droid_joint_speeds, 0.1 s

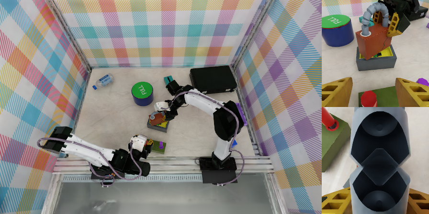R joints 37 103 78 -50 -33 -67, 255 -4 127, -15 56 -82, 96 29 2, 40. L joints -105 60 27 -34 -69 -65, 105 91 153, 86 -38 -34, -40 -92 0, 51. Camera -172 1 967, 50 1 -87, -1 -100 -1

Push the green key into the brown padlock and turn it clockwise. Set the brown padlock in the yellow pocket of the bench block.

[0.05, -0.20, -0.39, 0.40, 0.12, 0.52, 1.00, 0.00, 0.00, 0.00, 0.00, 0.00, 0.00, 0.44]
